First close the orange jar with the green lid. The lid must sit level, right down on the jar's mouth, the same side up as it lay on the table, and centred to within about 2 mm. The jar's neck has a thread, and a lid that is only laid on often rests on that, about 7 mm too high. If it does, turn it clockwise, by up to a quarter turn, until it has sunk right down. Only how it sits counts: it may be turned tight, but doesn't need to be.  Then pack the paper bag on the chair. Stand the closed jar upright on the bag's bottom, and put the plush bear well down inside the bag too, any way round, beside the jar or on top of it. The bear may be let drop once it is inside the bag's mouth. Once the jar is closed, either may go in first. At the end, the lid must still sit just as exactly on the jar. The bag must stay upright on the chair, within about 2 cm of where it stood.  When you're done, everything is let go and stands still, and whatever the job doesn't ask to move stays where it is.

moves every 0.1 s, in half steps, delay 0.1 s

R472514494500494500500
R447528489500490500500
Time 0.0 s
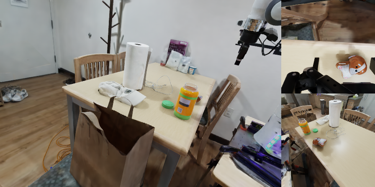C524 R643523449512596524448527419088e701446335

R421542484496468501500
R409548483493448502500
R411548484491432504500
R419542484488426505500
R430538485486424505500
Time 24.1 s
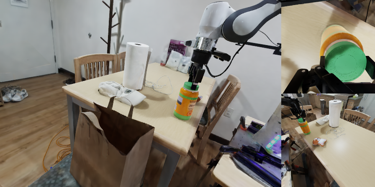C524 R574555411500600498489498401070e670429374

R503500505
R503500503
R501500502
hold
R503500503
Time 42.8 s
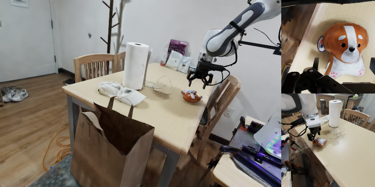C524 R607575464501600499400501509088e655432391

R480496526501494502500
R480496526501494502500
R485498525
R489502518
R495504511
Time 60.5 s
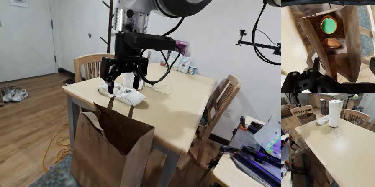C524 R498547353500600500423500436087e613452369

hold
hold
hold
hold
hold
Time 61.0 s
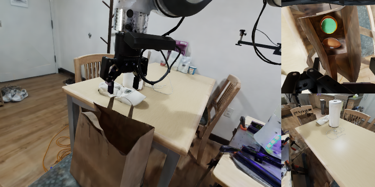C524 R498547353500600500423500436087e613452369

done
